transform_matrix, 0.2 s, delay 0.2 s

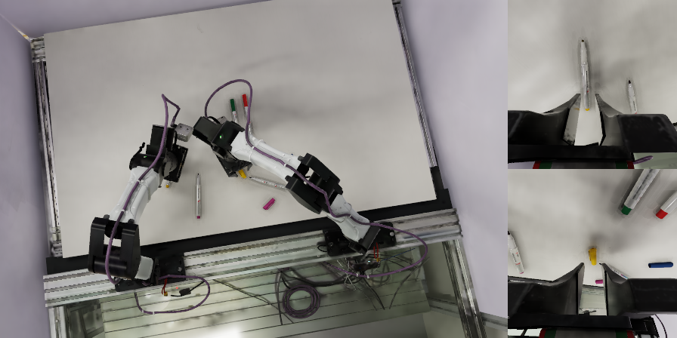R 255 4 32, -2 -2 -100, 37 -93 1, 29. L 283 201 28, 24 -14 -96, -47 -88 1, 28. Camera 15 5 1390, 17 -3 -99, -16 -99 0
right matrix: 0.930 0.368 -0.016 0.255 0.368 -0.930 -0.015 0.004 -0.020 0.008 -1.000 0.032; gripper: 0.029
left matrix: 0.847 -0.472 0.245 0.283 -0.450 -0.882 -0.141 0.201 0.282 0.009 -0.959 0.028; gripper: 0.028

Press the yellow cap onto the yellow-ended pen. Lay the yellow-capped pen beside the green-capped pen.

right matrix: 0.929 0.371 -0.006 0.257 0.371 -0.929 -0.012 0.006 -0.010 0.008 -1.000 0.003
left matrix: 0.841 -0.457 0.288 0.300 -0.432 -0.889 -0.148 0.195 0.324 0.000 -0.946 0.010
